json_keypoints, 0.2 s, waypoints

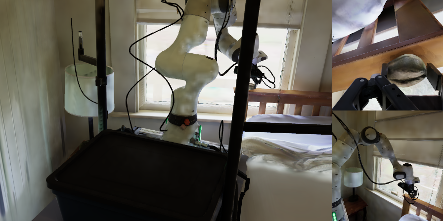R 645 -180 130, 35 -4 -94, 10 99 -1, 61. Camera -1393 -417 872, 86 31 -41, 35 -94 3
{"arm": {"points": [603.6, -175.0, 242.3, 641.1, -220.3, 130.2, 649.5, -139.9, 129.6]}}

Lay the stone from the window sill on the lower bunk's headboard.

{"arm": {"points": [612.9, -178.8, 233.1, 652.1, -233.4, 121.8, 662.4, -133.8, 121.7]}}
